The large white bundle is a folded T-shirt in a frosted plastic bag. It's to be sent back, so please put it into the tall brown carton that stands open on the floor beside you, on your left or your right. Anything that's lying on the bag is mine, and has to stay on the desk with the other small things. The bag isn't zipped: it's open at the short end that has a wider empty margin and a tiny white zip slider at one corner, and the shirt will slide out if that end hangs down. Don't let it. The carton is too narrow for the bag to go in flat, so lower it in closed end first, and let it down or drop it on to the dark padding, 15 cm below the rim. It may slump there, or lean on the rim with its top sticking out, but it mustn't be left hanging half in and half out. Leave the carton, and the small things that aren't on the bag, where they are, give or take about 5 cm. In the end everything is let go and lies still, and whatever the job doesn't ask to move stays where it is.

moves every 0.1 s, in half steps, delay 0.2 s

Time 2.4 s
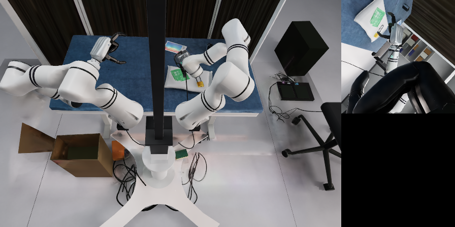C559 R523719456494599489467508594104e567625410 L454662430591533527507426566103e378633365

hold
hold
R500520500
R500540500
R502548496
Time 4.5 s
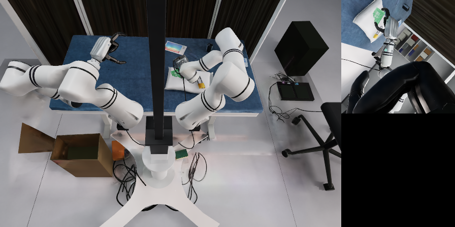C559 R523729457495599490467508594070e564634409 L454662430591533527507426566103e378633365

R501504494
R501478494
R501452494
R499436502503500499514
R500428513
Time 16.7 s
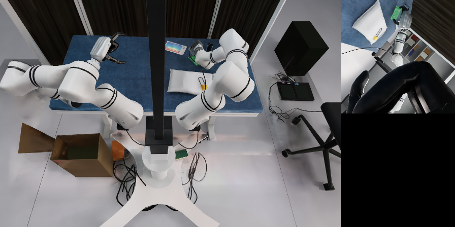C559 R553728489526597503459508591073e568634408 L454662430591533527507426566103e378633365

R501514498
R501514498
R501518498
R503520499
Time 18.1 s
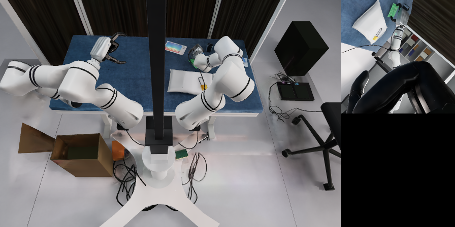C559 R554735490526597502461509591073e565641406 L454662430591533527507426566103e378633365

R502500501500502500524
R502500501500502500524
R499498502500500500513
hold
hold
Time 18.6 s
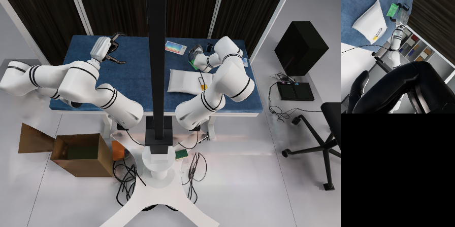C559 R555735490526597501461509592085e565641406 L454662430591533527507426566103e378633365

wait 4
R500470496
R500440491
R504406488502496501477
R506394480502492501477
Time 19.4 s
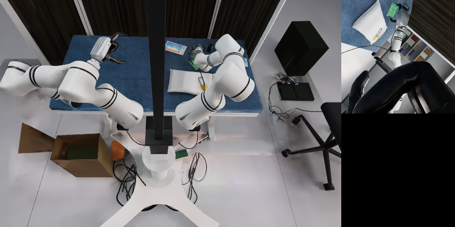C559 R554732489526597501461510592086e567637407 L454662430591533527507426566103e378633365

R507424465501480503488
R507462454501468503500
R511496440497464501500
R512502443497466501500
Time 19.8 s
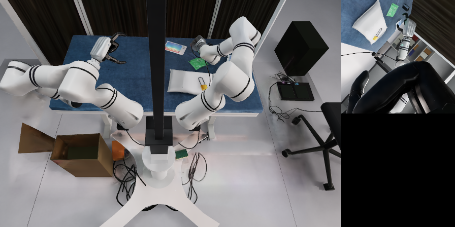C559 R553715484524597505450508586067e577621407 L454662430591533527507426566103e378633365

R511504445498466504500
R510506447499464502500
R513508446498464499500
R513506446500464500500
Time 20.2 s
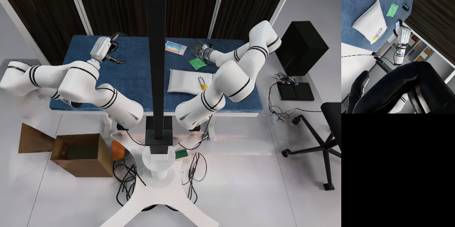C559 R553715472520598510429507570067e592619399 L454662430591533527507426566103e378633365

R517504450500464500500
R517504452501464498500
R514504453504462497500
R509504450502462501500
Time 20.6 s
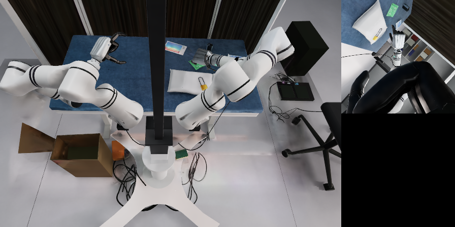C559 R554716461514598513413506549067e600619391 L454662430591533527507426566103e378633365

R506502451502462501500
R506502451502462501500
R502506449499462502500
R501506451499464502500
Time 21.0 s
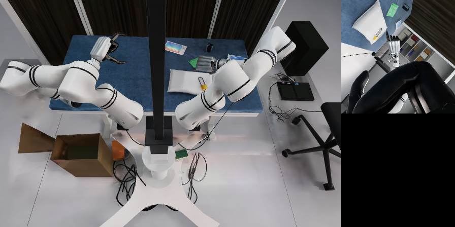C559 R556717450510598517403505524067e599618392 L454662430591533527507426566103e378633365

R500504470499478502500
R500504475499482502500
R499504472499480502500
R499504472499482502500
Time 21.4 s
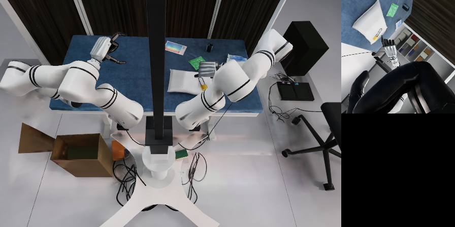C559 R556718442505598518400504504067e598621392 L454662430591533527507426566103e378633365

R501504478499486502500
R501504485500490500500
R501504485500492500500
R500502484499490502500
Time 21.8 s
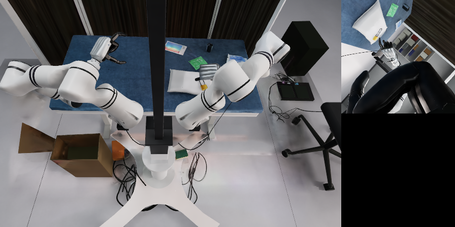C559 R556718438502598518400504492067e598623393 L454662430591533527507426566103e378633365

R500504482499490502500
R502506483499490502500
R501504485498492499500
R500504491
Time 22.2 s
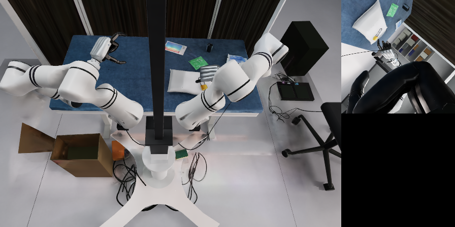C559 R556718435500598518401503486067e597625393 L454662430591533527507426566103e378633365

R499500497
hold
hold
R501522498
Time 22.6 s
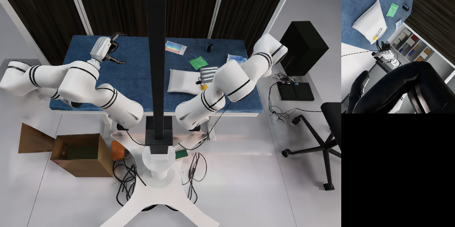C559 R556718434500598518401503483067e597626393 L454662430591533527507426566103e378633365

R501542498
R498550495
R498544495
R500536496
R498532495
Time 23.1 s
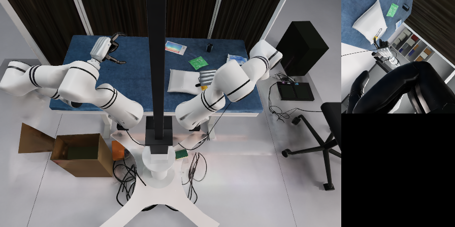C559 R556725434501598518402504483067e596633393 L454662430591533527507426566103e378633365

R497518496
R497510496
R500506496497498501460
R500506496497498501460
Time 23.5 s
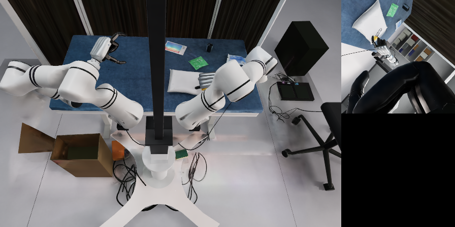C559 R556729434500598518402503483067e594639392 L454662430591533527507426566103e378633365

R501508494500500500479
R500504496500500500490
R502504496498500499490
R502502496498500499490
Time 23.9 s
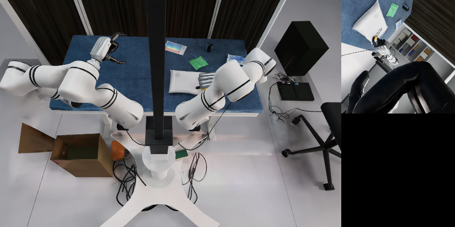C559 R556730434500598518402503482035e594640392 L454662430591533527507426566103e378633365

hold
hold
hold
hold
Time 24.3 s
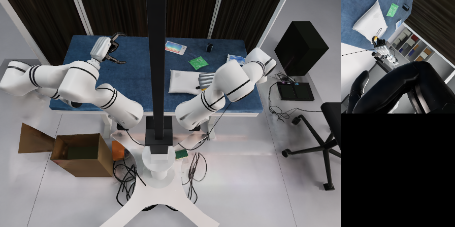C559 R556730434500598518402503483035e594640392 L454662430591533527507426566103e378633365

R479502498
R456502497
R441500496
R439500495
R439500495
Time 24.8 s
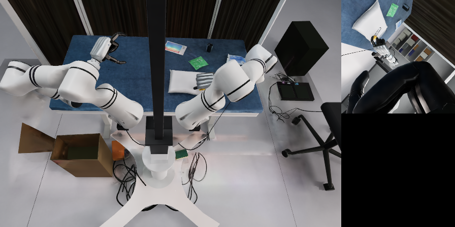C559 R551730434500598518402504482035e593637393 L454662430591533527507426566103e378633365

R439500495
R439500495
R439500495
R440498493
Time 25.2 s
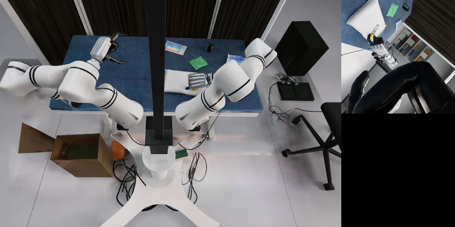C559 R540730433500598518402504482035e592633396 L454662430591533527507426566103e378633365

R442498494
R463472496
R485446499
R498430508
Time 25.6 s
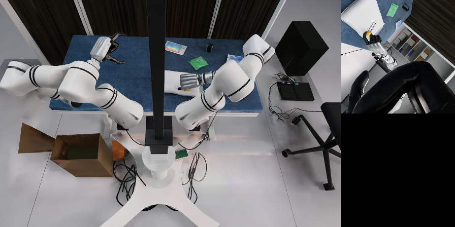C559 R530730432501598517402504482035e590630398 L454662430591533527507426566103e378633365

R497430514
R496454512
R494478511
R494490508
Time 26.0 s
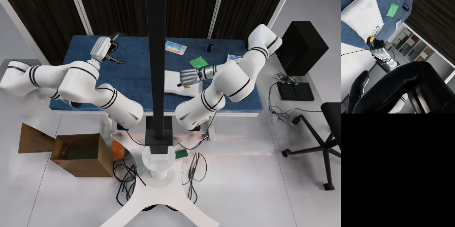C559 R530720431501599517402504482035e591620399 L454662430591533527507426566103e378633365

R494490508
R494490508
R494490508
R494494506
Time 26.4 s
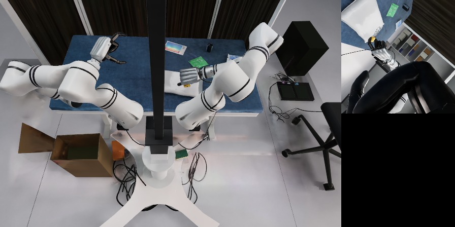C559 R530719431501599517402504482035e591619399 L454662430591533527507426566103e378633365

R498496504
hold
hold
hold
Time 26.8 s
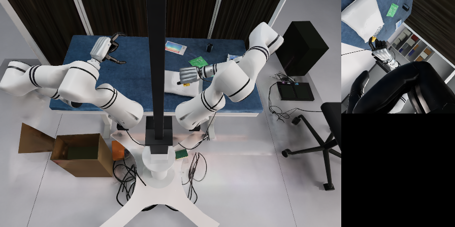C559 R529718432500599517402503482035e592619398 L454662430591533527507426566103e378633365

R522500505500510500490
R544502510500520500490
R564506512500526500490
R567506511500528500490
R570504510498530499490
R568504509498530499490
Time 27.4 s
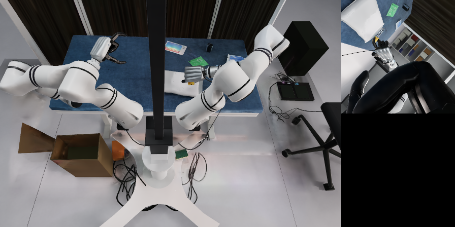C559 R538718434502598518400503496035e596619394 L454662430591533527507426566103e379633365

R567504511500530500490 L520510501502504510470
R568504509498530499490 L538522502504508518470
R568504509498528499490 L553528503505514525488
R567504511500528500490 L559532504506516528500
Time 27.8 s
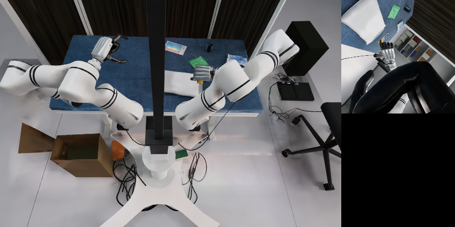C559 R551719437506598517401503517035e602619388 L456663431589537526512425565080e379633366

R567506511500530500490 L563532504507516529500
R570506510500530500490 L563532504507514529500
R568504509497528501490 L564530503506514528500
R567504511497528501490 L562530503504516527500
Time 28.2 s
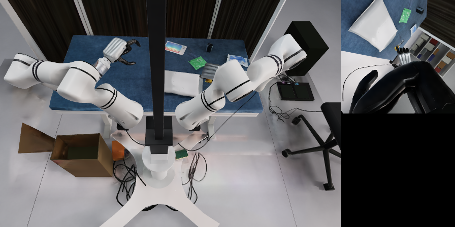C559 R564719440509598516407503536035e607619382 L467670432582554520534427560072e381632373

R569504514500530500490 L562530503506516528500
R570506510501530498490 L562532503507516529500
R568506509498528499490 L564532503506516528500
R568504509497528501490 L564532503506514528500
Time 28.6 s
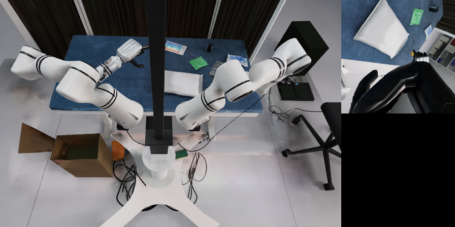C559 R578720443512598513416503554035e609620377 L479677433570569515554434552072e385631381

R567508511500528500490 L565530501504514527500
R567516511501528498490 L565530501504516527500
R555534507500522500490 L565530501506516528500
R547546505499518502490 L565532501505516530500
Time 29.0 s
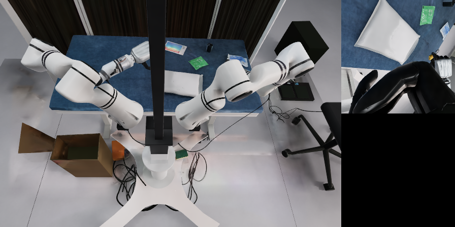C559 R591720445515598511429503570035e611621374 L491684434556582512572445543072e391629390

R537554504497514501490 L566532499503514529500
R529556504498512499490 L566530499504514527500
R516552500500506500490 L565532496502516526500
R506546497 L564532500504514527500
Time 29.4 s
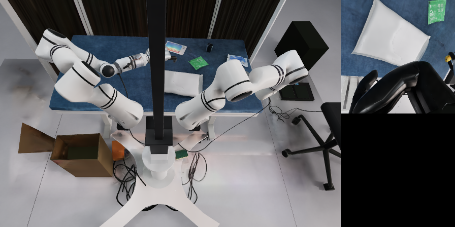C559 R601729447516598509438503578035e610629373 L504690435537592512586461533072e401627399

R500526496 L564532503505514525500
R497512496 L566534499503514524500
R499504497500502500528 L561536501506514528500
R500504496498502499528 L562536499504514527500
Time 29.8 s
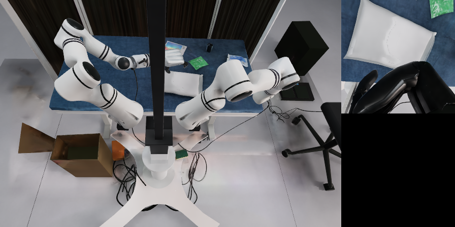C559 R602735448516598509439503579035e608636373 L516697436521597512595477523072e417623408

R498504495497500501516 L564536500505512525500
R500504496497500501505 L564536500506512526500
R503474499 L563536497505514525500
R500446500 L562534499505514525500
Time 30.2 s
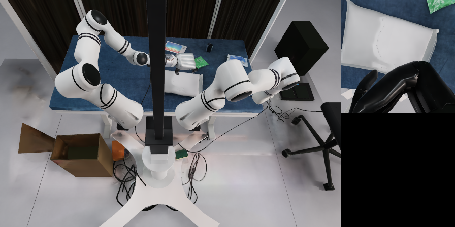C559 R602736447516598508439503580051e609635373 L528704437503599515599494514072e438617412

R506428497502504501500 L555532500504512522500
R512426490499506502500 L549530497503510520500
R515438485496506503500 L538528497502508517500
R520442484496508503500 L536524496503508515500
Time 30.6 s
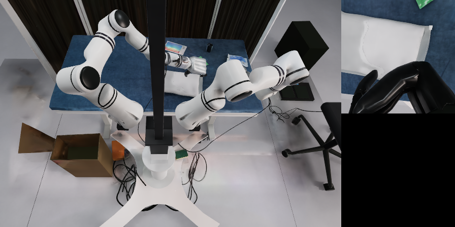C559 R602725447516598508440503580051e611626372 L540710438489598519599510506072e457614410

R519450481497510505500 L532522499504506514500
R519458481497510505500 L530520498502506513500
R516468483496508503500 L524518497502506510500
R510478490497506501500 L515512497499504506500
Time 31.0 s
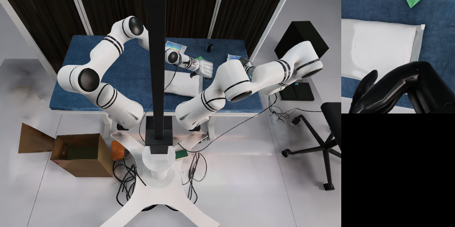C559 R606714444513599506445503583051e613615369 L547714438480595522598520502072e468616405

R509482491499506502500 L515510497499502506500
R508484489 L517510498501502507500
R507486490499504502500 L515512497502504505500
R505488491 L511512497502504505500
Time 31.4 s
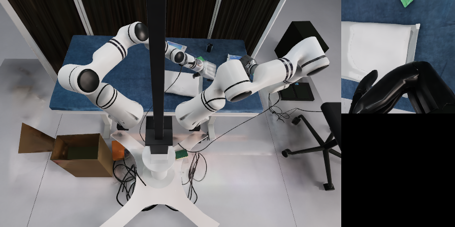C559 R608710442512599504448503586051e613609367 L551716439476594523597525500072e473619402

R505488491496504503500 L513510498502502505500
R506488492 L515508497502502505500
R506488492 L513510498499504506500
R503494495 L508508498
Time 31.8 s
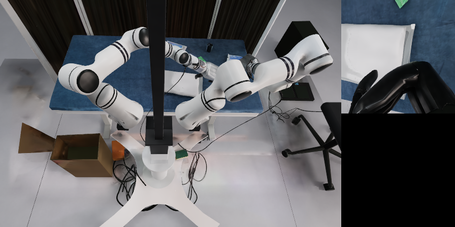C559 R609707441511599503450503587051e613606366 L554718439473593525596529498072e477622400

L502504496
L499504497
L498502499
hold
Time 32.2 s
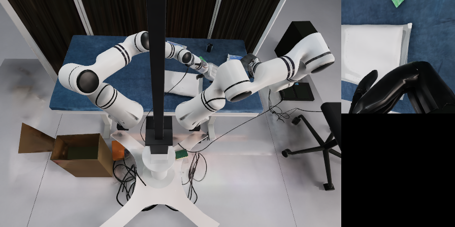C559 R610706440511599503450503587051e613605366 L555719438471592525595531497072e478625398

L498520499
L500538500
L493548496
L487546495
L478526499
L470512502
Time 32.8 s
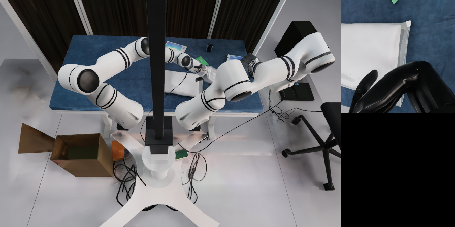C559 R610706440511599503451503587051e613605366 L554725439471592525595531497072e477631398

L480500508
L494496508
L499498502503498499460
L500498500503498499460
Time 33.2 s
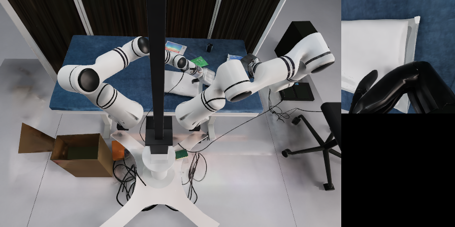C559 R610706440511599503451503587051e613605366 L550728439471592525595531497072e475632400

L501496503502500501460
L501498503500500500472
L502500501500500500488
hold
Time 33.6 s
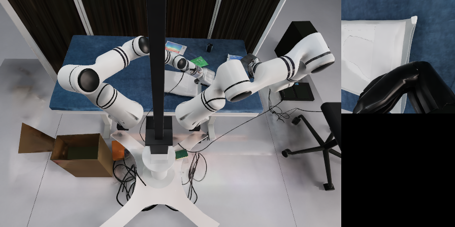C559 R610706440511599503451503587051e613605366 L550728439471592525595531497010e475631399

hold
hold
hold
hold
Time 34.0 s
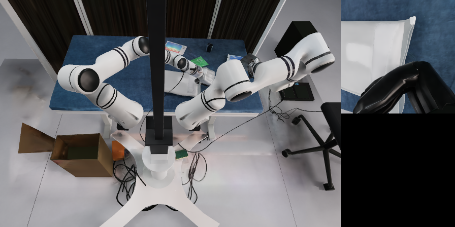C559 R610706440511599503451503587051e613605366 L550728439471592525595531497006e475631399

hold
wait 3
L497468501500498496498
L493436501499496493498
L492398511501496489498
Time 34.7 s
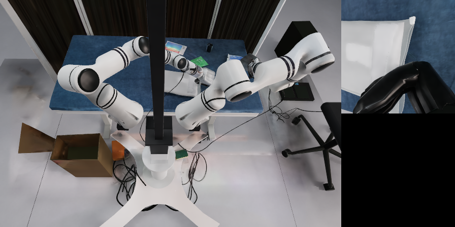C559 R610706440511599502451503587051e613605366 L550727438471593524595531498006e475629400

L492380514500494487498
L495374513501492485498
L496374512502494488498
L498376508501494489498
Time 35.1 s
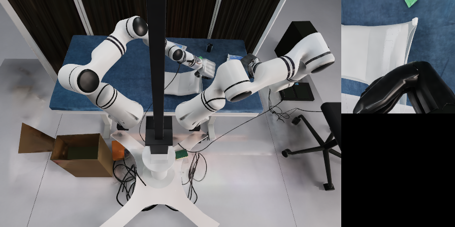C559 R610706440511599502451503587051e613605366 L548709438477595521597524501006e471611403

L500374509501494489498
L492386507500496491498
L486396506500498491498
L467430507
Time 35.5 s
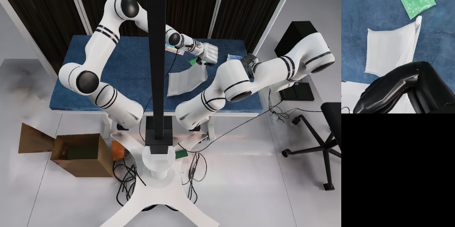C559 R610706440511599502451503587051e613605366 L547686439482596520598517505006e465593401

L448456513
L434476513
L437476512
L461484509
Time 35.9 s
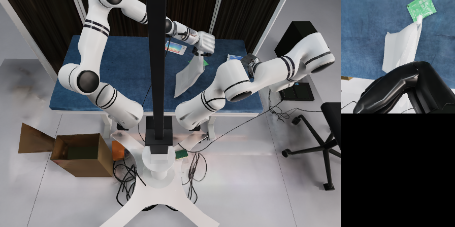C559 R610706440511599502451503587051e613605366 L540674440485597520599514505006e455585401

L476466507
L478448502
L484434505
L494432506
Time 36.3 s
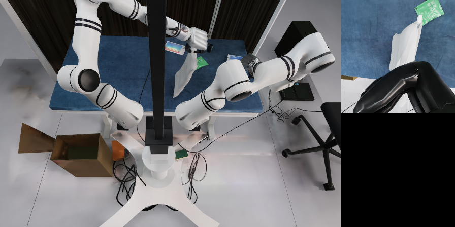C559 R610706440511599502451503587051e613605366 L532670441485597519599515505006e446582401

L501458503
L503480504
L500496500
L500496500
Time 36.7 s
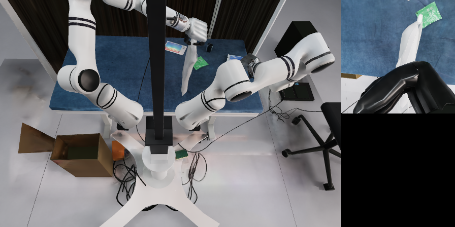C559 R610706440511599502451503587051e613605366 L530660441485597520599514505006e442577398

L502496501
L501494503
L502496501
L502496501
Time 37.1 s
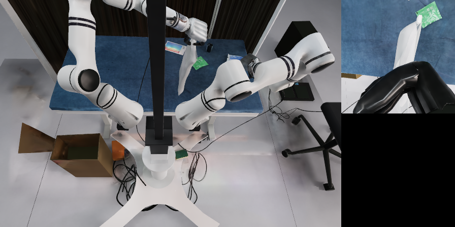C559 R610706440511599502451503587051e613605366 L530660441485597520599514505006e442577398

hold
hold
hold
hold
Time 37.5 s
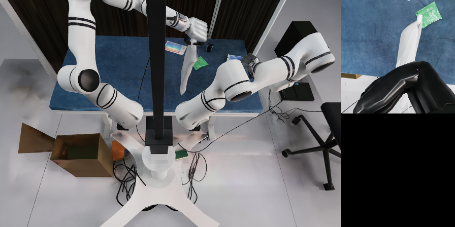C559 R610706440511599502451503587051e613605366 L530660441485597520599514505006e442577398

hold
hold
hold
hold
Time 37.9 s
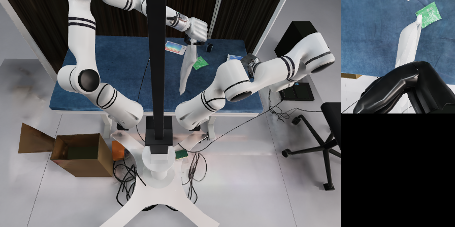C559 R610706440511599502451503587051e613605366 L530660441485597520599514505006e442577398

hold
hold
hold
hold
